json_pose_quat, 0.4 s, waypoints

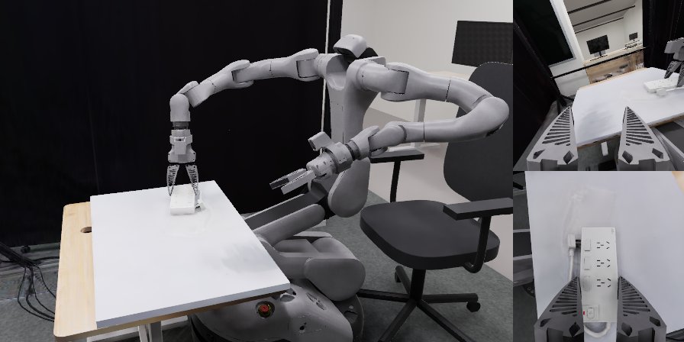R 576 -181 31, 7 25 -97, 97 -25 0, 87. L 364 250 185, 94 -2 -35, -12 -96 -27, 119. Camera 867 1419 701, -32 -88 -34, -94 35 0
{"right": {"position": [0.576, -0.181, 0.031], "rotation": [0.080, -0.782, -0.609, -0.105], "gripper": 0.087}, "left": {"position": [0.364, 0.250, 0.185], "rotation": [0.076, -0.812, 0.129, -0.564], "gripper": 0.119}}

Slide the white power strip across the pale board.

{"right": {"position": [0.560, -0.140, 0.035], "rotation": [0.089, -0.741, -0.658, -0.102], "gripper": 0.081}}
